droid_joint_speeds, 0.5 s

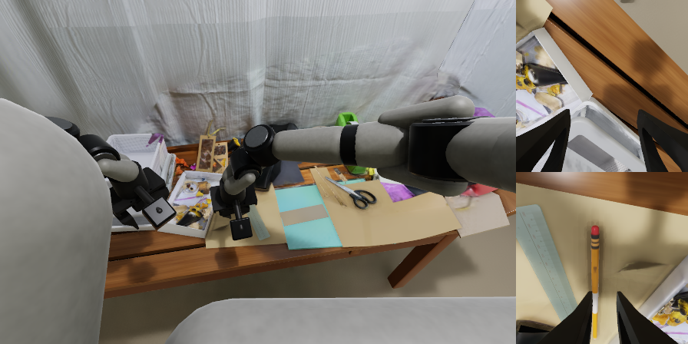R joints -57 2 -79 -70 -52 -34 -59, 446 117 52, 10 4 -99, -24 97 2, 20. L joints -46 87 -60 -121 -24 -14 -63, 380 293 140, -2 0 -100, -75 66 1, 55. Torso joints 309. Base. Camera 65 59 597, 70 0 -72, -1 -100 0

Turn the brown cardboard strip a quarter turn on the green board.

[-0.45, 0.68, -0.05, -0.85, 0.43, 0.09, -0.13, 0.56, 0.00, 0.00, 0.00, 0.00, 0.00, 0.00, 0.00, 0.37, 0.000, 0.000, 0.000, 0.000]
